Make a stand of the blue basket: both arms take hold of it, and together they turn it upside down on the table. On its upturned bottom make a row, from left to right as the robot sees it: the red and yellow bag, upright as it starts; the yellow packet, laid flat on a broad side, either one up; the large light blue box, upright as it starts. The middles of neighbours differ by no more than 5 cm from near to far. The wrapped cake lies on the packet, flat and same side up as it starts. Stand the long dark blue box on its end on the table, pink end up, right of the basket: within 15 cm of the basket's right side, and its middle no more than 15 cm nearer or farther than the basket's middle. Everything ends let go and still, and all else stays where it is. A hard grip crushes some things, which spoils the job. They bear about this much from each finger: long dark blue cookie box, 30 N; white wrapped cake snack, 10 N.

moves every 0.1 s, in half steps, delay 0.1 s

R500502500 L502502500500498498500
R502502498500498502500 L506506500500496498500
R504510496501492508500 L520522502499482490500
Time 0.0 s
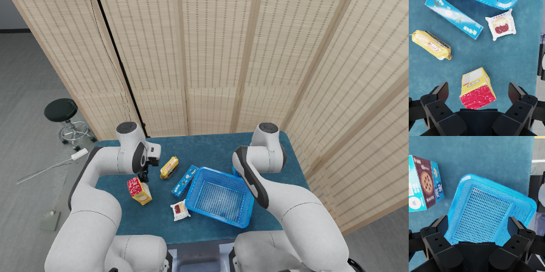C551 R559720362500600497503497400085e562632246 L436715361501600502502502400085e437632242

R509518493503484514500 L536536503495468482500
R513532489506474525500 L562568503490446469467
R513546483509466535500 L582594504483430461467
R512556475515458543467 L598618506474416454469
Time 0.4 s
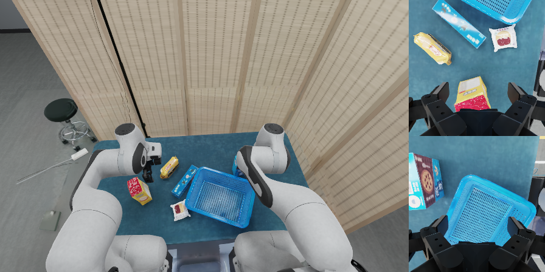C551 R562722361493600498514499401085e564632245 L443720362514599503524499403069e437631244

R508560471518454550467 L606630506466408449483
R506562468524450550468 L612636507456406450500
R504560468528450552483 L614636507450406450500
R500558470532452551500 L608630506443412453500
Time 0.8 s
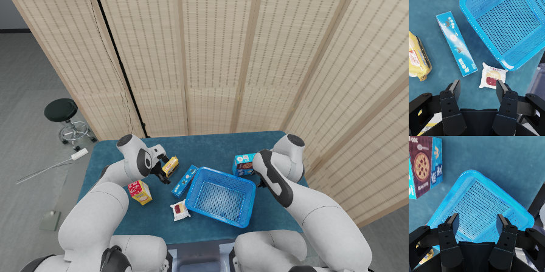C551 R567732358471596501536512408052e571633244 L460736363541591499561472426052e436627256

R500556472534454551500 L602626508441420457500
R500554476538456549500 L582608506447434466500
R500552478540456549500 L563590509452448472500
R501552482542458547500 L541562511465464481500
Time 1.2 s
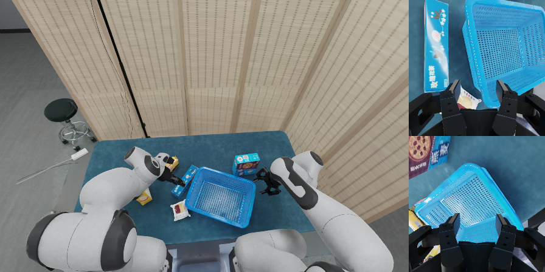C551 R571739354451587506550534420052e579636243 L473750362559581496572445457052e436624273

R505554484543460545500 L527536516477476488500
R511558487543462543500 L515518515486486495500
R517564487543464541500 L511508513492492497500
R525564488545468540500 L509504509494494498500
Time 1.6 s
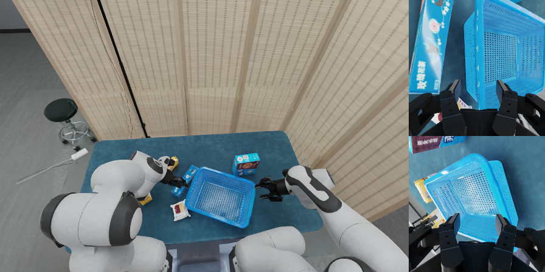C551 R572748350427567513552567446052e592640244 L476756363564577494573437472052e437624283

R531564486545468538500 L510504507496496498500
R531556484544472534500 L510506505496496498500
R531548486542474533500 L508506505
R525536490536480527500e582552530 L504508504
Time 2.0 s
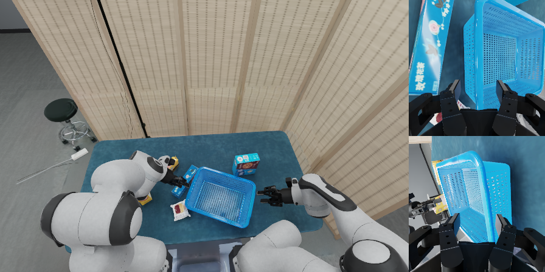C551 R576758347415549517544585471052e606645251 L477756364564576494573437474052e437624284

R518524495532484525500 L502506504
R508510501523488518500 L500504502
R500500504517490513500
R498496504511492509500
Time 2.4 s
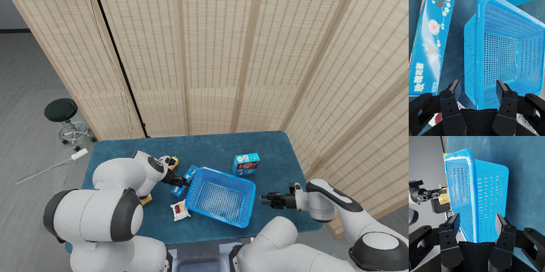C551 R579761345410540517538591483052e613649254 L477757364565576494573436475052e437624285

R496496502508494505500
R498498498506494504500
R498500498504494502500
R498500498504496502500
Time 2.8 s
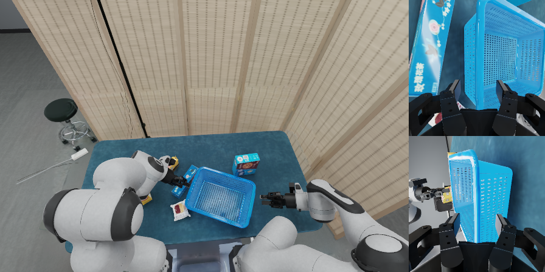C551 R579761346409538517536592486052e615651253 L477757364565576493573436475052e437624285

hold
hold
hold
hold
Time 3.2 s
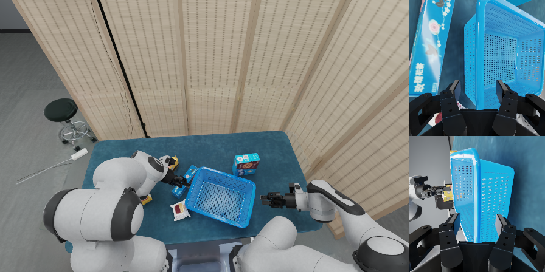C551 R579761346408537517535593488052e616653252 L477757364565576493573436475052e437624285

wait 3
R498502500 L502500498
R496504500 L504502498
R482508503 L514514499
R467514505 L522524498
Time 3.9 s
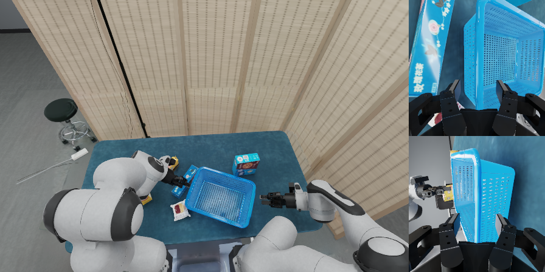C551 R578761346408536516535593488052e617653252 L477757364565576494573436475052e437624286

R451520510 L531538494
R439524513 L535554491
R443522514 L531556488
R451518512 L525554490
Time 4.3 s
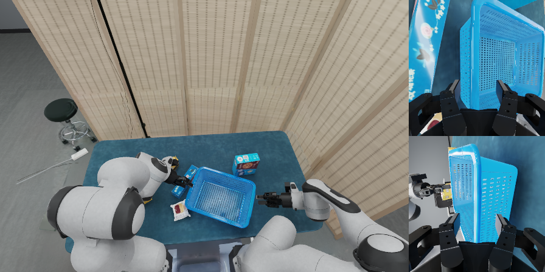C551 R572763347408537514536593489052e618654254 L483759364566575496572436475052e438625288

R467512509 L513540493
R481506509 L506528498
R489504507 L504518502
R491502507 L504514504
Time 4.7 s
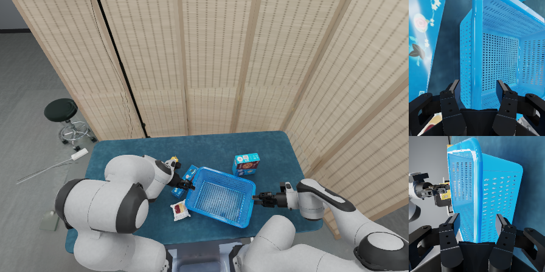C551 R569764347408537514536593489052e620655256 L484763363565576494573436475052e439625291

R491502507500506500460 L504512504500502500460
R491502507500506500460 L504512504500502500460
R492502505500504502460 L502512504500502500460
R494500506498504502464 L500512504498500500465
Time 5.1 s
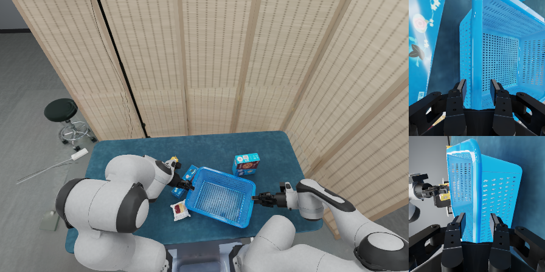C551 R569765348408538515536593489021e620655255 L484763363565576494573436474021e439625292

R496498504498504502479 L500508504498500500479
R500500504498502500489 L500504502498500500485
R500500502498502500489 L500506502498500500485
R500500502498502500489 L500506502498500500485
L500506502
L500506502
L498506502
L498506500
R500496502 L498500500
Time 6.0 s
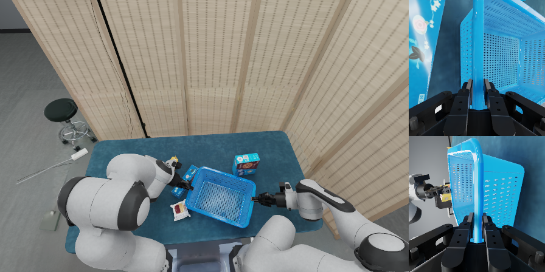C551 R568765348408537515535593488011e620655255 L484764363565576494572436474015e440625293

R500492502 L498496498
R500470500500500504490 L498476498498500498490
R500450500502500506490 L498454498496500494490
R504422498505500518490 L502426494491500483490
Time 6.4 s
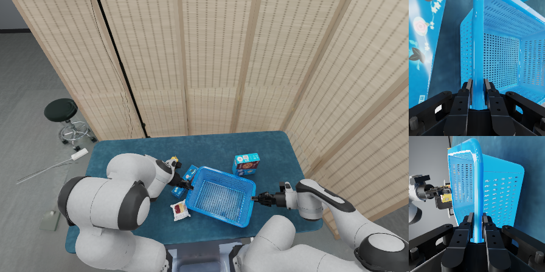C551 R568764349408537516535593488011e619655254 L484763364565576495572436474015e439625293

R507402492508498529490e482514442 L505400490486500473490
R519398489495498542490e499526458 L515386483468498467490
R529400490484498551490 L526378478453496464490
R541420495457500557490 L534398475422490468490
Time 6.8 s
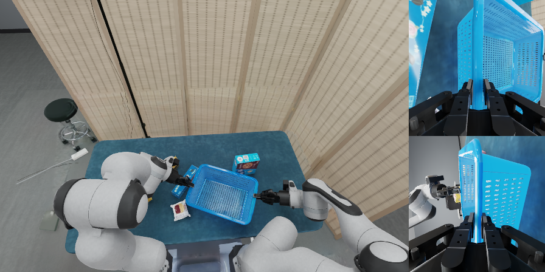C551 R570753348405526518524596486009e618655251 L486756365574566489564425481015e438625293

R546442498433502559491 L542420475398488472490
R548466500410500553491 L544452473377484476490
R548480502394498544492 L544480473365484477490
R546486502385494533493e518486574 L544496471361480479488
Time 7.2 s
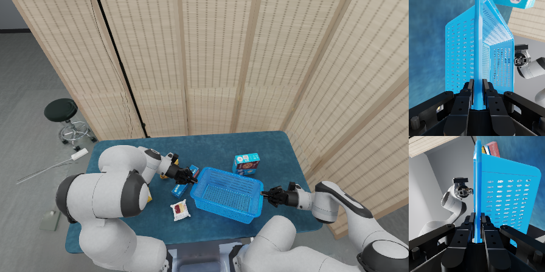C551 R577746348402503518492584447007e622659253 L493745363587540471549420535011e437629303

R548486498380490525493e504472577 L548496472361474479489
R551484492378488521494 L552488472363466485490
R549478488378488521494 L552478472364462489490
R547474486376486520494 L553472470366460499491
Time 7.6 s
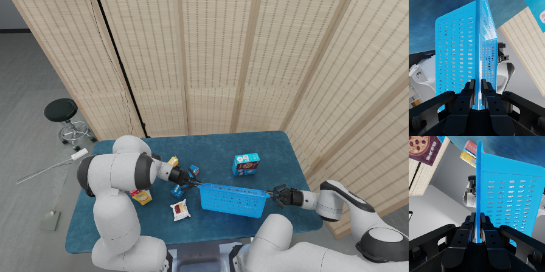C551 R585748350402501518484536408006e625658262 L499748362595510471531462587009e438636320

R547470484376486520494 L551468466367460506491
R548466482376486520494e486464571 L551466460371468512492
R548464482376486520494e487472559 L552464456373478514493
R550462482376488520494 L552462456375488514493
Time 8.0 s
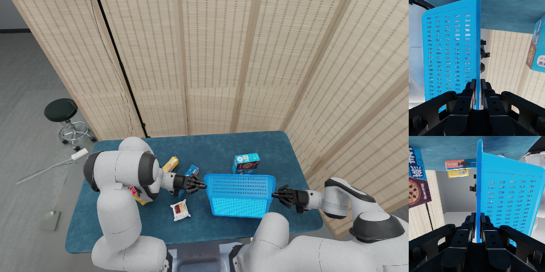C551 R591749350401503515485479403006e625656270 L506750361599500487513521597007e439638324

R550462482378488523494 L554458456376494514493
R549464484378490521494 L553460458377496512493
R549464488378490521494 L553462460377498512493
R543472489382492515494e493488544 L547472462381496513493
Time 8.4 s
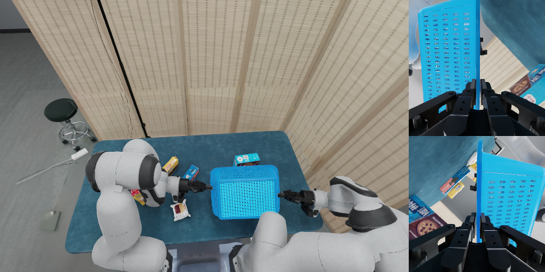C551 R599750348401503512490424436006e625655276 L513749358600500492505576564007e441637322

R537480491387494509494e491488537 L541482461384496517493
R525500492410496497494 L529504464406496523493
R515520489433496487494 L521520464428498528493
R509544489462496475494 L513540463455500533493
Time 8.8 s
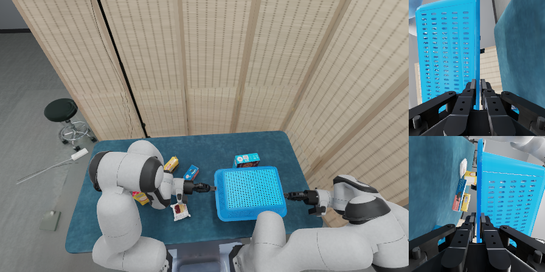C551 R604752349401505511493401490006e626656281 L518754358600507495494599509007e444637321

R509562489481494464494 L509552465473502536494
R507576485493492455494 L507558464483504537494
R508580481500490452494e473468508 L505562466487504537493
R508576477502488452494e473468506 L504566470491504537493
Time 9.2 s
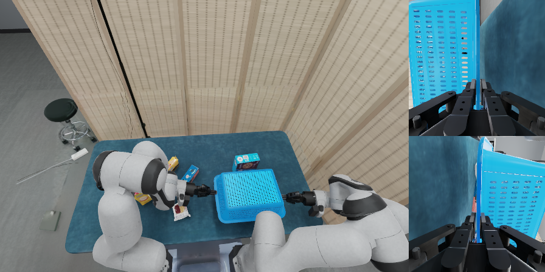C551 R604765350403521512478402499006e626656283 L518766356596526495474597498007e447637321

R510572475504488452494 L504568476493504538493
R510560477505488458493 L507554483494504530493
R512548475505488462493 L509540489496504526492
R512526475504486470492 L510520495497504516492
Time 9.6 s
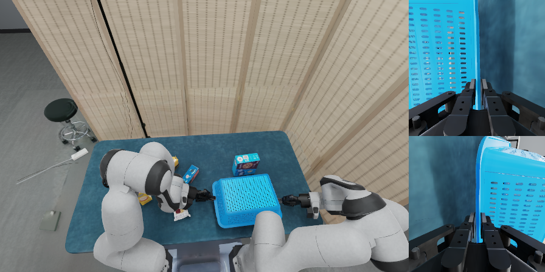C551 R604776350407536513464407500008e625655284 L517777354591541494459591496008e450638322

R512510477504486476492 L510504497497504510492
R512498477503484482491 L512490497
R512492477503484484491 L512482497
R512490477503484486491 L510478497
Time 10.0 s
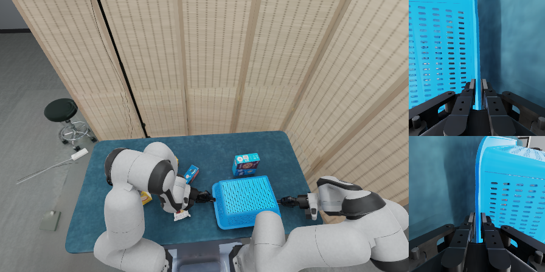C551 R604780350410541514458409500008e625654284 L517781353589546493454589496009e452640323

R510490477503484486491 L510478497
R510490477503484488491 L510478497
R508490479503486488491 L508478499
R505490484503488492491 L504478500
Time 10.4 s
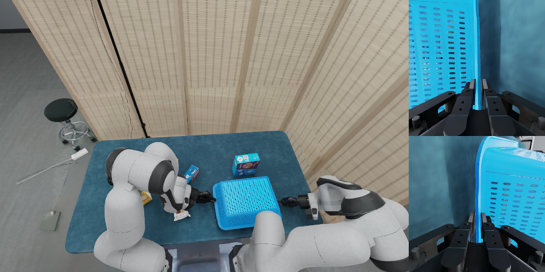C551 R605780349411544511456410498008e624653284 L518781353589546492454589495009e452640323

R499492488500492496491 L498478504
R495496492 L494482504
R492500493 L492488503
R490502493 L490492499
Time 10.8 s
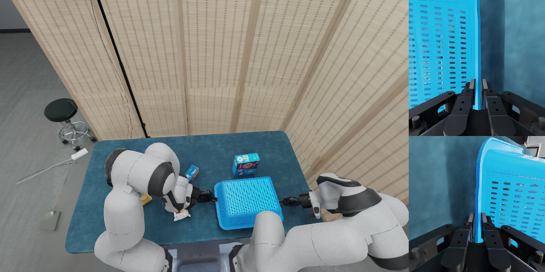C551 R606778348413548508451413496009e621650285 L519779353588546492453588496009e452638321

R492502495 L492496499
R496502498 L494498500
hold
hold
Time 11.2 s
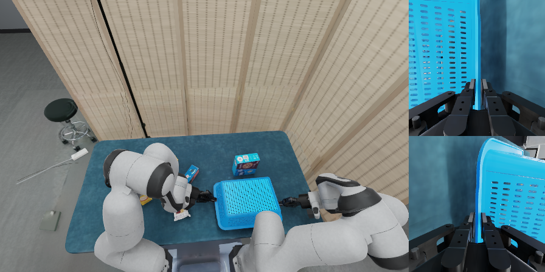C551 R605778347412548507452412496009e621650285 L518779353588547492453588496009e452638320

hold
hold
hold
R502500504
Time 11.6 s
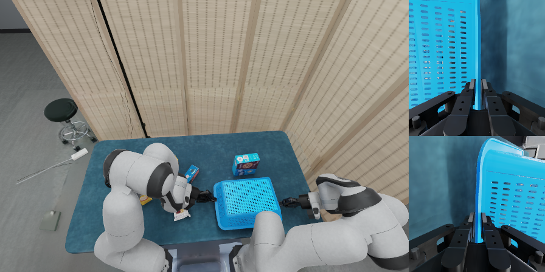C551 R605779347412547507452412496009e621650285 L518778353588546492453588496009e452638320

R502500504
R502500504
R504500504
R504498502
